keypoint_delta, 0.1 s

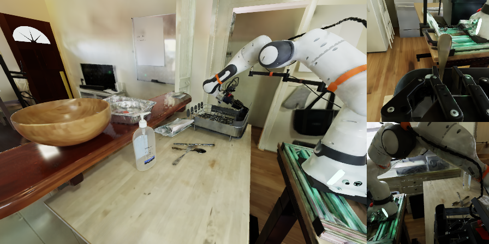R 444 298 865, 78 38 -50, -54 0 -84, 26. Camera 464, 2 43 90, 100 -4 0

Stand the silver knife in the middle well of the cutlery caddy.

R499497501497500496502500503
